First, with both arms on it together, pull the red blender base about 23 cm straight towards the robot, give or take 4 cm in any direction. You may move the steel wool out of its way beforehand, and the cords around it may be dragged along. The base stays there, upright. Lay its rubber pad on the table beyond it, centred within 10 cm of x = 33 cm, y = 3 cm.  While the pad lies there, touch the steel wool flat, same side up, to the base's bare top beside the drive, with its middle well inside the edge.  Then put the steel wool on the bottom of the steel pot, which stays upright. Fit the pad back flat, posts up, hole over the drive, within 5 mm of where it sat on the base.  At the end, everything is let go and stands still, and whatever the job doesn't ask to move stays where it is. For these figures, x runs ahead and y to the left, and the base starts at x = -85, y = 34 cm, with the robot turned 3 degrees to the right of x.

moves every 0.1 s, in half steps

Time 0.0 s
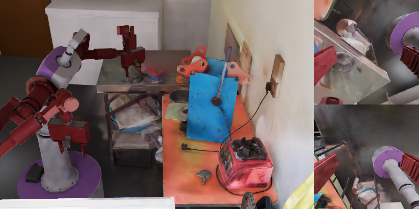C534 R407761533500600500401500517092e343714477 L459779742498600501425500433092e446761808 E500539

R517502506498494498460 L506500483
R536504513495486497460 L514500468497500496500
R562508523491476493460 L522498440495500493500e522462485
R583510532488468490474 L529496419495500491500e531452473
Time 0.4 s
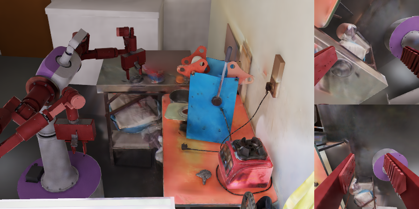C534 R418763538505600496400505500035e353707480 L463779731502600499425501434092e451756801 E500539

R607512541484460488489 L540494397494500487500
R622516549482454486500 L545494378494502485500
R629518554482450484500e601440544 L544496370494502485500
R627518553481450482500e594450547 L542496371492502485500e538474414
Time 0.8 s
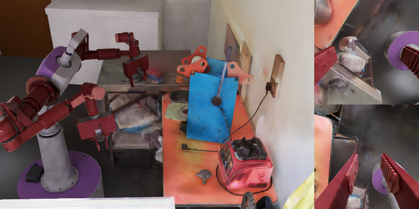C534 R442766547518598488406513468032e371698486 L471778707512599495425505434092e459751787 E500539

R631516552479450483500 L546496368492502485500e534476412
R631518554481450482500 L546498370492502485500
R629518556481448482500 L544504368490502485500
R625518557481450482500 L546506372490500487500
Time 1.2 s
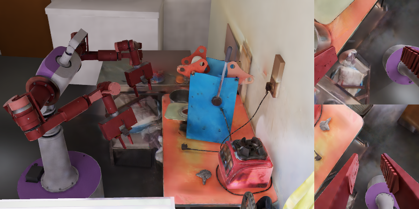C534 R469770557535592484427517434032e389694496 L480778680522597488425509434092e465748768 E500538

R630518558481450482500 L544512370490500487500
R630518558481450482500 L544516370490502487500
R627516556481450482500 L543526375488502490500
R628518558481450482500 L543534375487500492500
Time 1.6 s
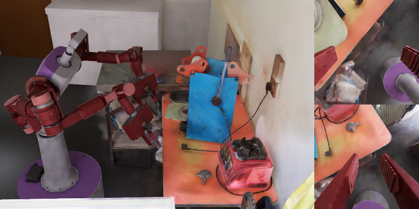C534 R497773568552585488459513410032e403697505 L489782652529593480426509434092e466747751 E500538

R623518557482452484500 L540546383485500494500
R626520559482450484500 L538558385483502496500
R606516551486456486500 L529560409486502498500
R593514545488464488500 L524560426486500500500
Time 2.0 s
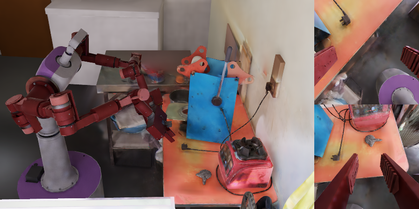C534 R521777578563578498493503400032e413702512 L496793630531590469426502433092e464753740 E500538

R567510533492474489500 L519546449490500499500
R544508526495482493500 L513534466494500499500
R522502513497492496500 L508518483
R507498505 L504504497
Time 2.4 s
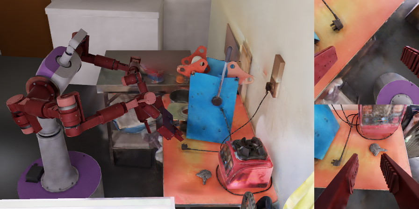C534 R530778581566575502503500400032e417706515 L498799624531589465426500433092e463757737 E500538

R501498504
R501498504
R503498506
R503500504
R500500502
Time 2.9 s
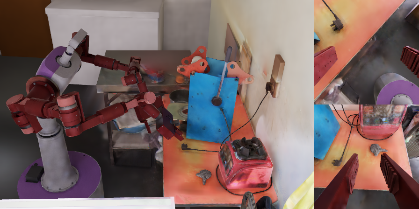C534 R530778582566575503504500400032e417706514 L498799624531589466426500433092e463757737 E500538

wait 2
B502496501
B505492502
B507488502
B509484502
B510483502
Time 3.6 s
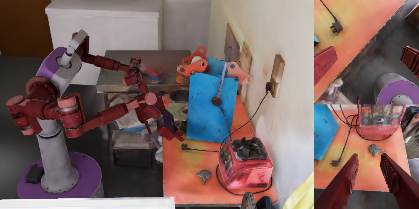C534 R531778580566575503504500400032e419706512 L499799622531589466426500433092e463757735 E500538

B511483502
B511483502
B511483502
B510483503
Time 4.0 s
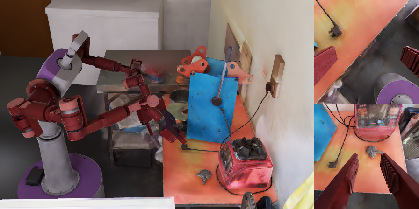C534 R533778576566575503504500400032e421706508 L502799618531589466426500433092e465757731 E500538

B510483502
B510483502
B510483502
B511482503
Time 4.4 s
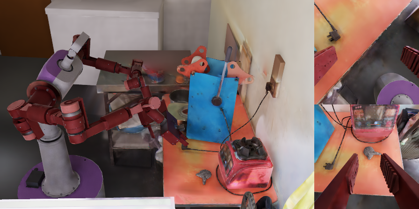C534 R535778572566575503505500400032e423706504 L503799614531589466426500433092e467757727 E500538

B511482503
B511482502
B510483502
B510483502
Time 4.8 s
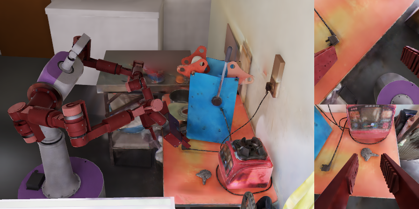C534 R538778568566575504505500400032e426706499 L506800610532589466426500432092e468757722 E500538

B510483502
B510483502
B511483503
B511483503
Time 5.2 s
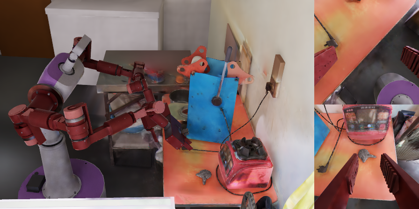C534 R540778564566575504506500400032e428706495 L508800606532589466427500432092e470757718 E500538

B511483502
B510483502
B510483502
B510483502
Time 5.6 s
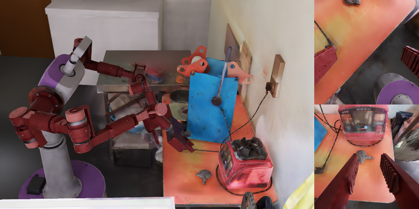C534 R542778561566575504506500400032e431706491 L510800602532589466427500432092e471757714 E500538

B510483502
B511482503
B511482503
B511482502
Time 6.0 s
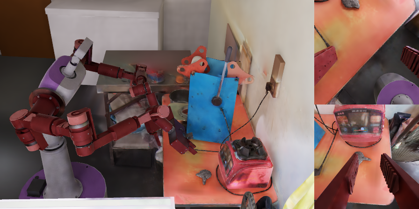C534 R544778557566575504506500400032e433706487 L512800598532589466427500431092e473757710 E500538

B511483502
B510483502
B510483502
B510483503
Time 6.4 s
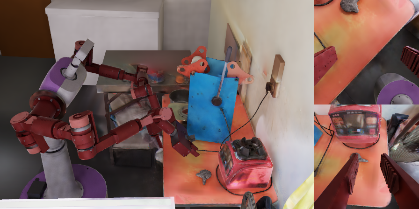C534 R546778553566575505507500400032e436706483 L514800594532589466427500431092e475757706 E500538

B510483503
B510483502
B510483502
B511483502
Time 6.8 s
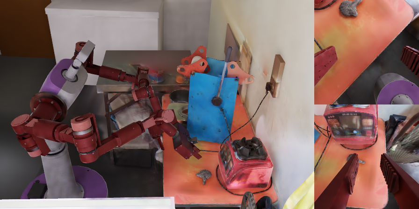C534 R549778549566575505507500400032e438706478 L516800591532589467428500431092e476757702 E500538

B511483502
B511483502
B510482503
B510482503
